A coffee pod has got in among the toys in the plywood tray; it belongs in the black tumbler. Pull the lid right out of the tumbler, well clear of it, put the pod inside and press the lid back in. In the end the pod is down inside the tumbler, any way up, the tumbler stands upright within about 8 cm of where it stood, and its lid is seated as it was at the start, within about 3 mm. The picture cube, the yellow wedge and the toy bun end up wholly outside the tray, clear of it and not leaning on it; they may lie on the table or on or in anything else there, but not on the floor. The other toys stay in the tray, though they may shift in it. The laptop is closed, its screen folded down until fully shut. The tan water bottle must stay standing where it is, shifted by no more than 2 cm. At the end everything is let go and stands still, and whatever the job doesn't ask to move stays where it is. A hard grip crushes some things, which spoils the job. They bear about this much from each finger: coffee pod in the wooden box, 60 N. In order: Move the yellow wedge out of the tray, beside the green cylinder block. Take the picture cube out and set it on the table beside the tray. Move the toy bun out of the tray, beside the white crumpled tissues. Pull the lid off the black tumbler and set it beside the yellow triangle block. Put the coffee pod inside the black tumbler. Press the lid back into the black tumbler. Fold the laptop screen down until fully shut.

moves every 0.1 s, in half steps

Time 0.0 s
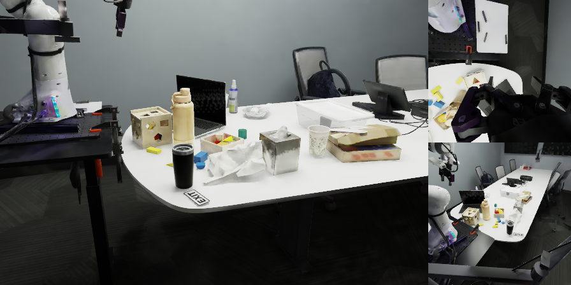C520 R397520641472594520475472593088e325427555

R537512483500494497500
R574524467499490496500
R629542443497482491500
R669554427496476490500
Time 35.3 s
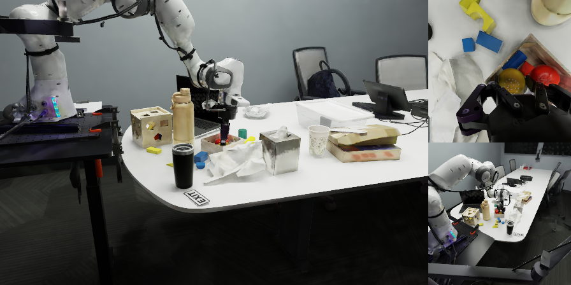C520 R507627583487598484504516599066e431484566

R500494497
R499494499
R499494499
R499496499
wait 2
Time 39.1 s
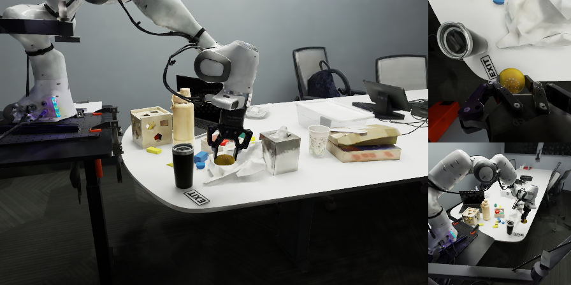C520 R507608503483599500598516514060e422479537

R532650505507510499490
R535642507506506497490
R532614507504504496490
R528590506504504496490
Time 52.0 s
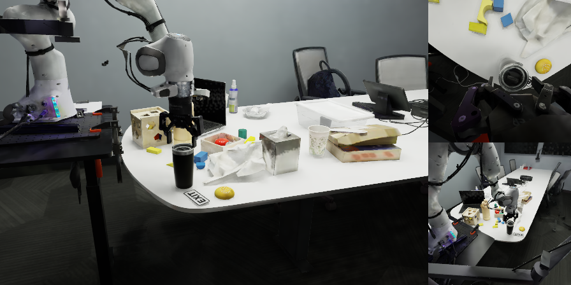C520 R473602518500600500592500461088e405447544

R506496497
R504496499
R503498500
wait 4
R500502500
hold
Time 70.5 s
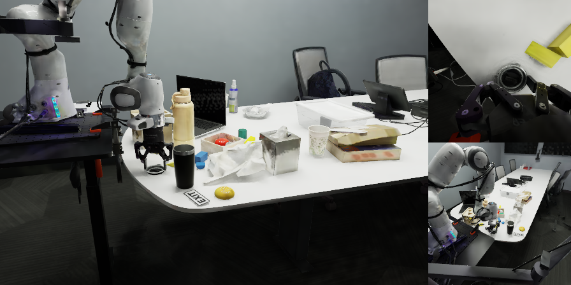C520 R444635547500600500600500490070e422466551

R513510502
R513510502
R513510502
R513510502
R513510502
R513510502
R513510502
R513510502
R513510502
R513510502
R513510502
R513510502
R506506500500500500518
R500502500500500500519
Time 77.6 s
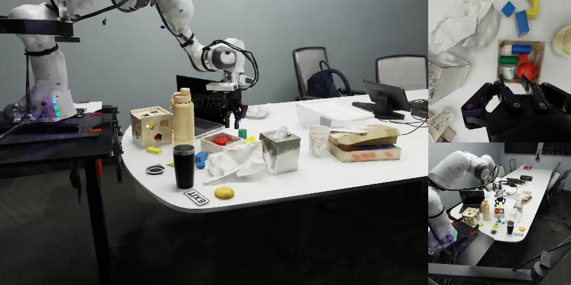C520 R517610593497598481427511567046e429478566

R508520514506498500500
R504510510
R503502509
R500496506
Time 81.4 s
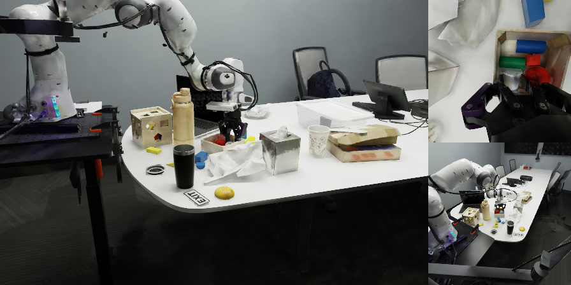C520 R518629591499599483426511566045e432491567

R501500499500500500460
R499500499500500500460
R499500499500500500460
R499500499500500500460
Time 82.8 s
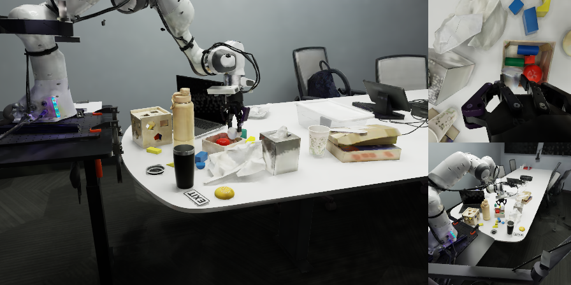C520 R519610588500598479426514566045e429478565

R409360410470496541490
R398368390463494548490
R394378380460492550490
R390400370454492556490
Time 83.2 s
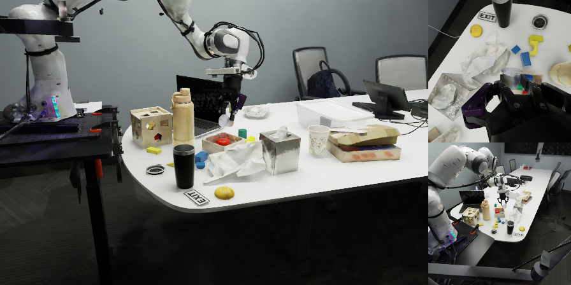C520 R509593571481589459423512562045e426470566

R393418362451492559490
R404442370451492556490
R418458379454490553490
R435472402461492546490
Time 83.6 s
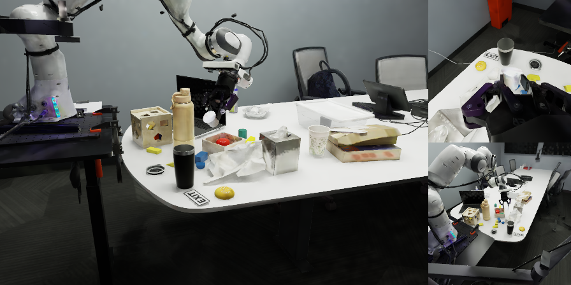C520 R496586551463569438419507558045e426470569

R447482417468492539490
R462484444478496532490
R472482463486496525490
R482478481493498518490
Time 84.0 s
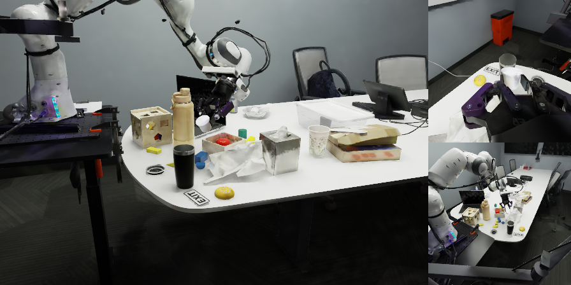C520 R490587541457556430417504555045e428475570

R489476494496498513490
R492474500498500510490
R490476501500500511490
R490476501501500510490
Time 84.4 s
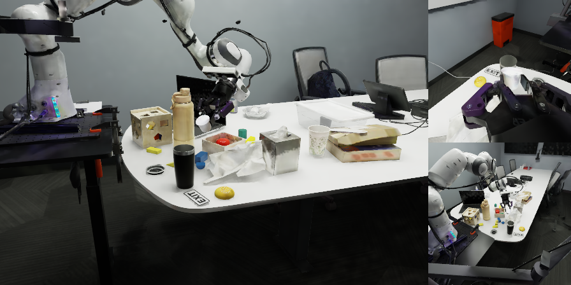C520 R490586541456555429416504554045e428476570

R489478500501500510490
R490484501501500507490
R491488503
R493492504
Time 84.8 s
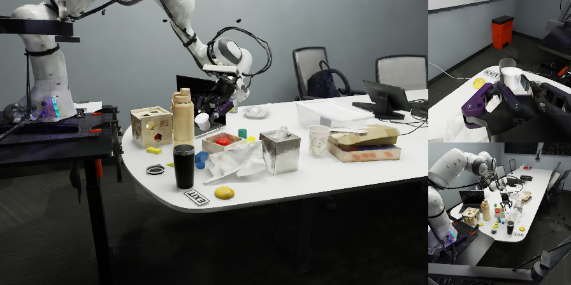C520 R490585540455553428416501554045e428476571

R494494506
R496496504
R496496504
R496498504
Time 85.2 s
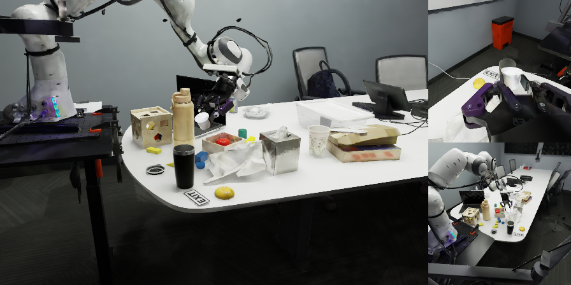C520 R490584540455553428416501554045e428475571

R494500503
R496500501
R494502500
R496502499
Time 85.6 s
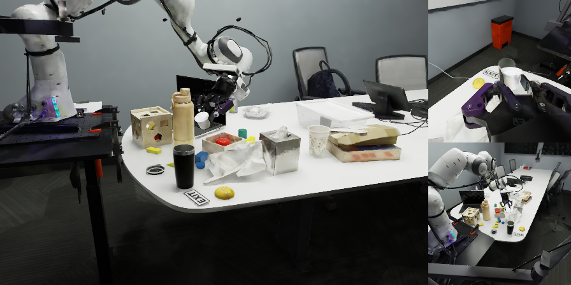C520 R490584541454553429416501554045e428475571

R496502499
R496500499
hold
hold
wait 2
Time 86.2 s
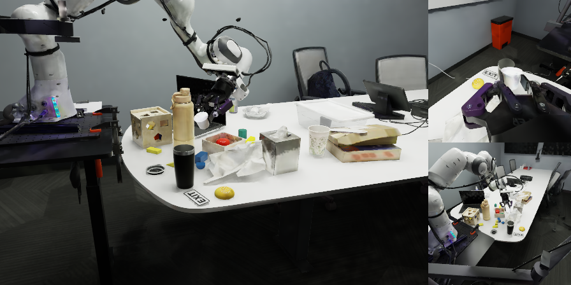C520 R489584541454553429416500554045e428475571

hold
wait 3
R483508469494500503490
R464512437489500506490
R446514405483500508490
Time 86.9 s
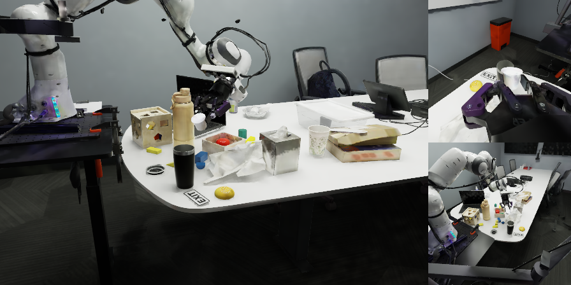C520 R486585537452551429417499555045e428474569

R439514383479498510490
R445516386479496510490
R452516396477496508490
R468528428484494504490
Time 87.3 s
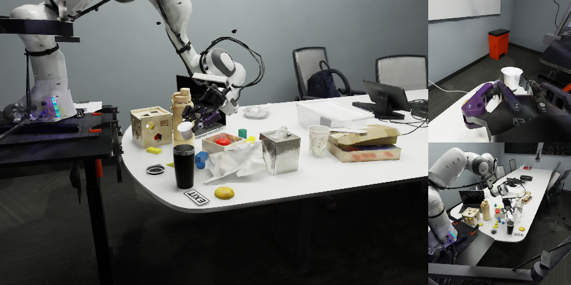C520 R475587521447541426418498557045e428475565

R486542452489494500490
R500550475492492497490
R507554487492494497490
R509548492494494497490
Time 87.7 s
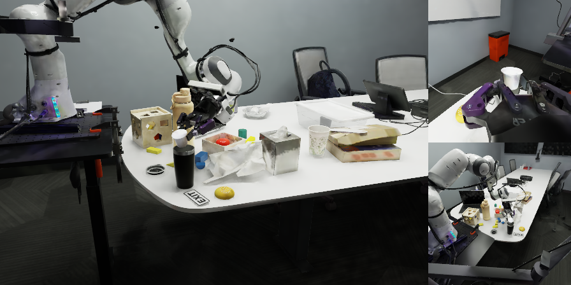C520 R472592518447539425418498557045e429477564

R511542492494494497490
R517528492494494497490
R521520490493494496490
R523514489493494496490
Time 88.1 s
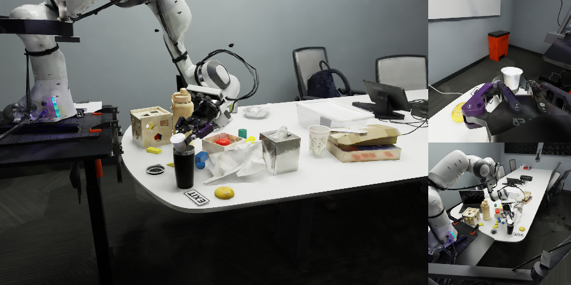C520 R471595518447539425418498557045e429478564

R524512490493494496490
R524512490494494497490
R524512490494494497490
R520512492494496497490
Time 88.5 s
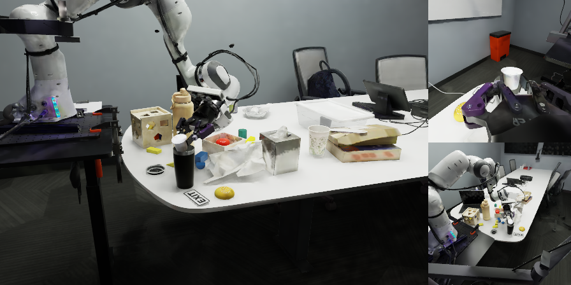C520 R472596517449539423417499555045e429479564

R514508495
R509506497
R506502500
hold
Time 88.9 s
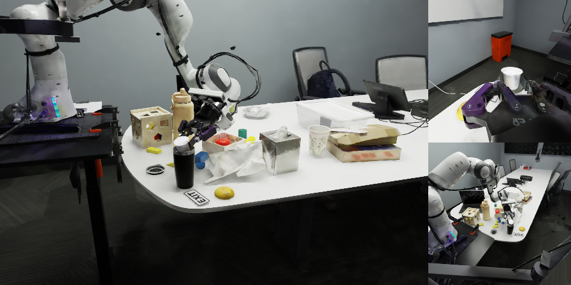C520 R474597517450538422416501554045e430481565

R500496500
R497496500
R496496499
R494496500
R494496500
R496496501
R496496501
R496496501
R496496501501500501514
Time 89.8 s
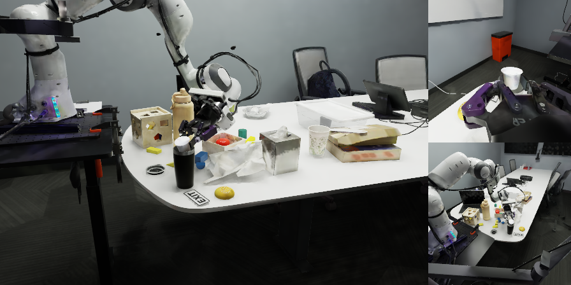C520 R474597517450538422416501554045e430481565

R496496501501500501513
R496496501501500501513
R496496501501500501507
R496496501
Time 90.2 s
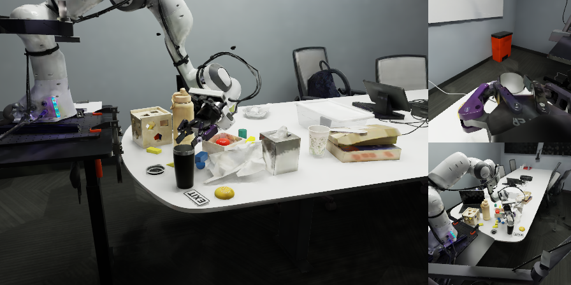C520 R474597517450538422416501554058e430481565

R496496501
R496496501
R496498501
hold
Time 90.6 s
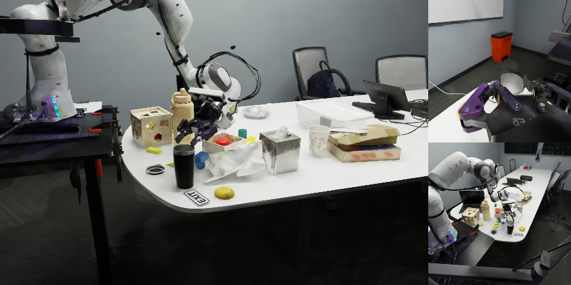C520 R474596517450537422416501554058e430481565

hold
hold
hold
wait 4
R497460506497512491500
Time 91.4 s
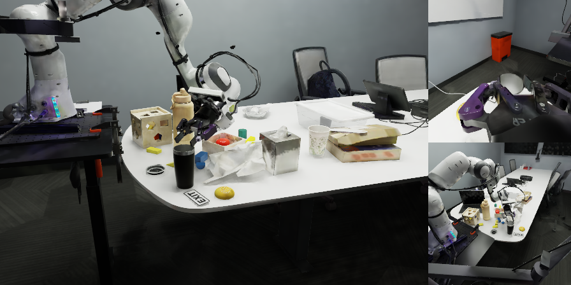C520 R473596517450538422416500555058e430480565

R493420510495524483500
R481418518488548467530
R471432528484568455530
R461462535482580447527
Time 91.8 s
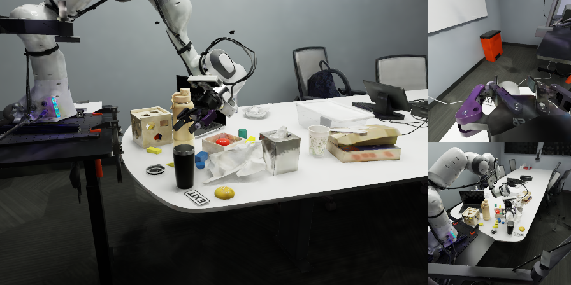C520 R471586519440543433432515571075e427473563

R457486539481584446518
R457498542478586446508
R457504545477588445500
R457506548477586445500
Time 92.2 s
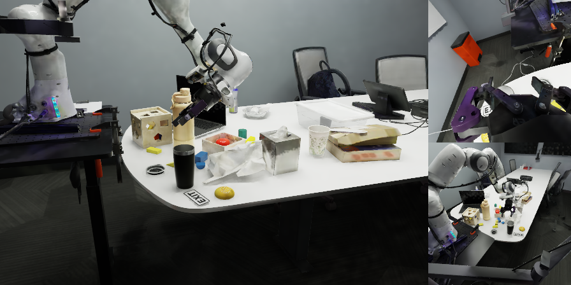C520 R464585525429556458474535590088e424467558

R454506548477586445500
R453502546477586445500
R450498546477588442500
R447498543477588442500
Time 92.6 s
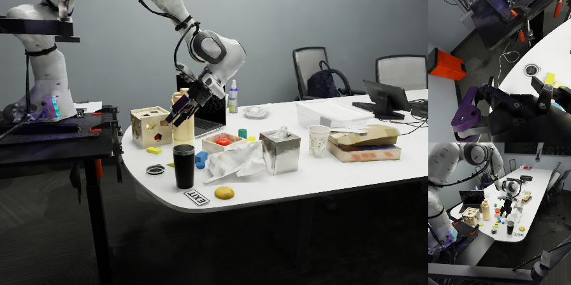C520 R460587532434573481524544586088e417457554

R446496542477588445500
R444498540477588445500
R449500539477588445500
R452504536477590445500
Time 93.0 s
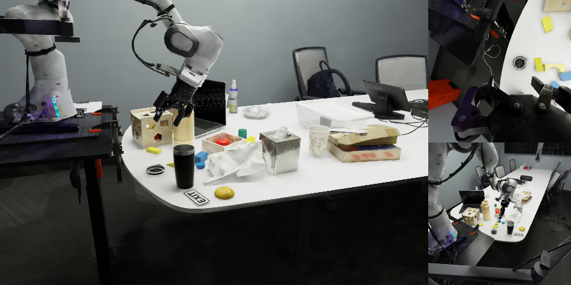C520 R455589538453588498569538562088e405444553

R453504535478590446500
R456506529479590445500
R459508526479590445500
R454548531484576455500
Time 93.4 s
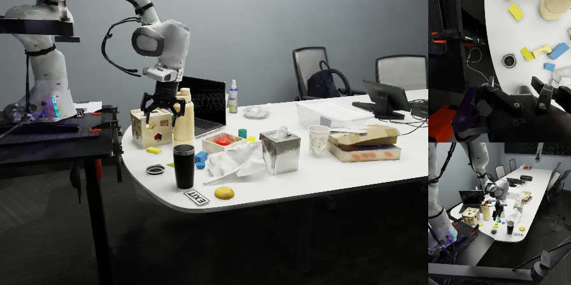C520 R450592543481598503596518523088e395436555

R447588538488562465500
R461624529492546474500
R480648517493538482500
R499646501493530487500
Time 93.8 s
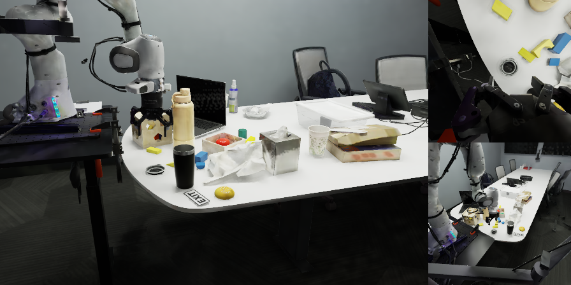C520 R443606548496600502600504500088e400440555

R509638492494524491500
R516608487494518494500
R521582485496514496500
R524552485494510497500
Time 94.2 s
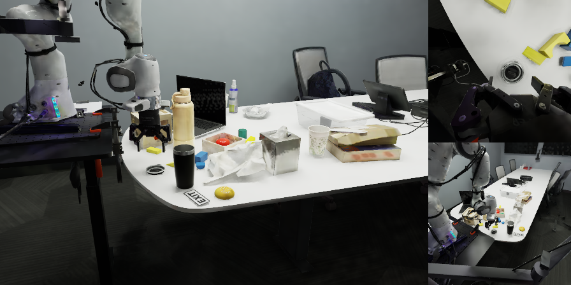C520 R442620549500600501600501493088e412451553

R523532486496508499500
R521520488496506499500
R519514487497506500500
R516512487497506500500
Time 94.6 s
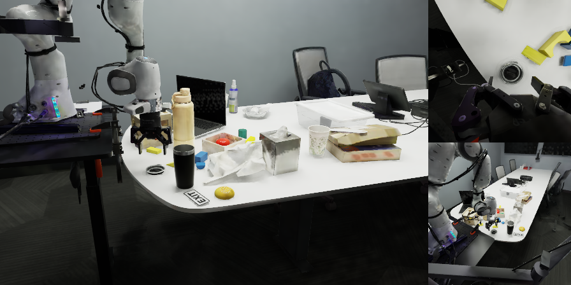C520 R443622549501600501600500492088e414453553

R516514487497506500500
R513514490
R509512494
R503508497
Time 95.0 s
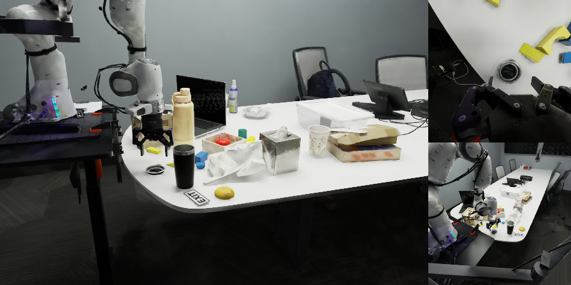C520 R445623547501600500599499490088e415455553

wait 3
R499496501
R499496501
R499496501
R499496501
R499496501
R499496501
R499496501
R500522500
R503550497
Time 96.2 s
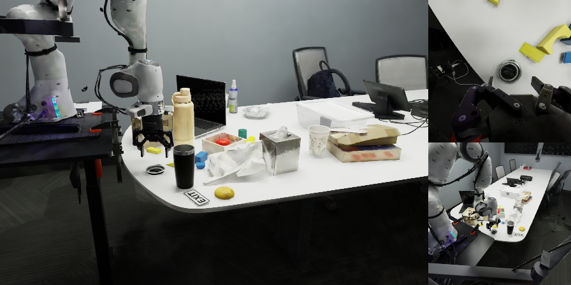C520 R445624547500600500599500489088e416456553

R501560499
R503568497
R503562497
R501554499
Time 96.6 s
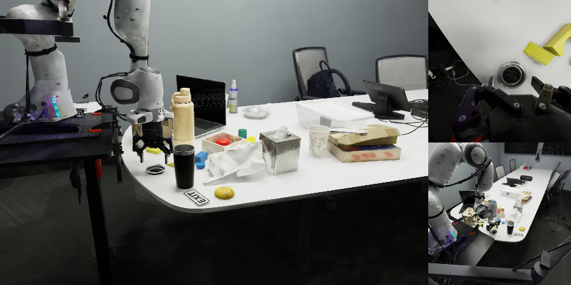C520 R444631547499600500599501490088e420462552

R504538499
R506526497
R506518497
R506512497
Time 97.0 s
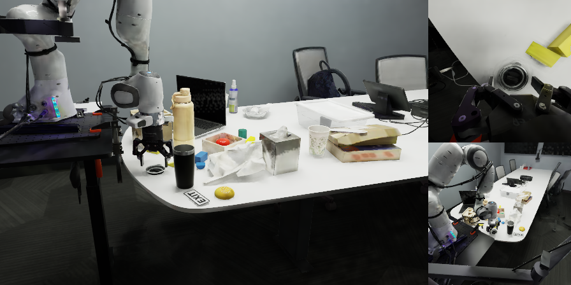C520 R444634547499600500599501490088e422465552

R506512497
R506512497
R504512499
R501510499
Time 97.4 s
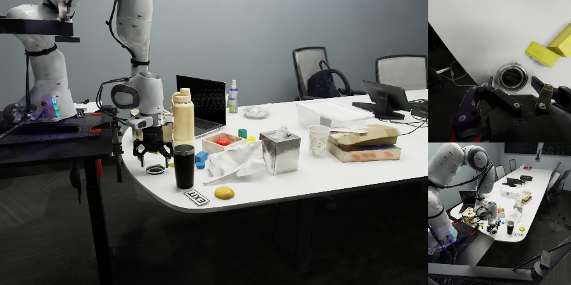C520 R444635547500600500599500490088e422466552

R501506499
hold
hold
hold
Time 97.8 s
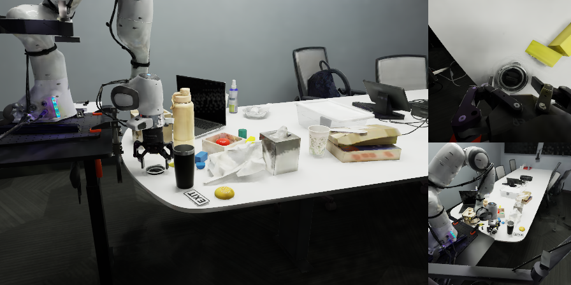C520 R444636547500600499599500489088e423467551

R500496503
R500496503
R500496503
R500496503
R499496501
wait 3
R499496501500498500470
R499498501500498500470
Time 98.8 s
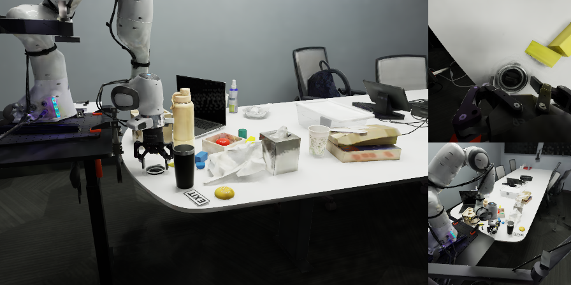C520 R444636547501600500599499489079e422467551

R499498501499498501474
R497498500499500501484
R497498500499500501488
R497498500499500501488
R497498500499500501488
hold
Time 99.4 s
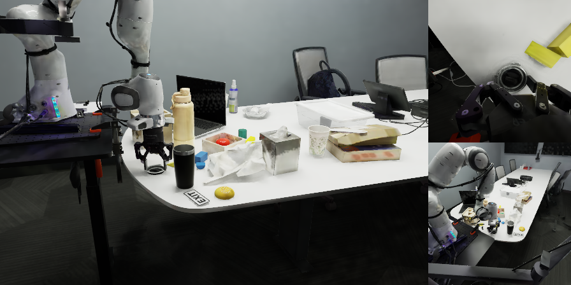C520 R445635547501600500599499490070e423467552

hold
R497498497
R496498496
R497498497
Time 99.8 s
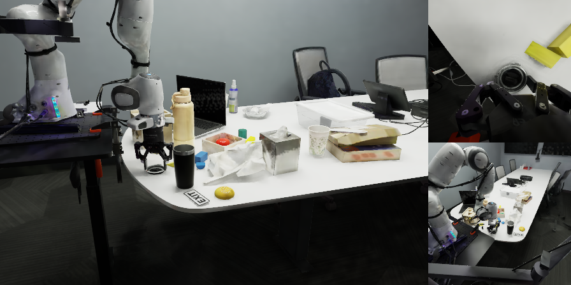C520 R445635547501600499600499490070e423467552

hold
hold
hold
hold
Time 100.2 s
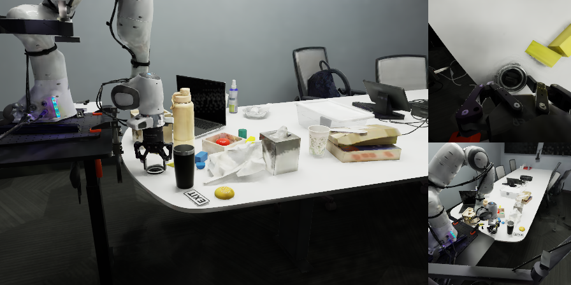C520 R444635547500600499599500490070e422466552

hold
R499480501
R499458501
R500412500501502501490
R500374500503504503490
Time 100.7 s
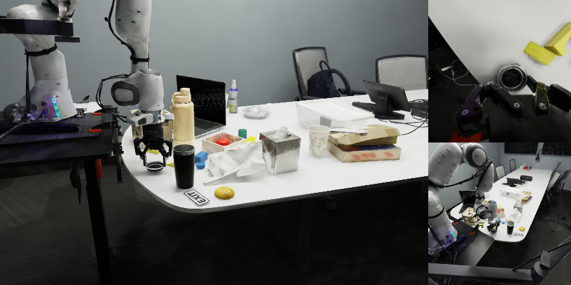C520 R444630547499600499599501489070e419460553

R500340500501506504490
R497318500501508504490
R502312484501510504490
R507314470501510504490
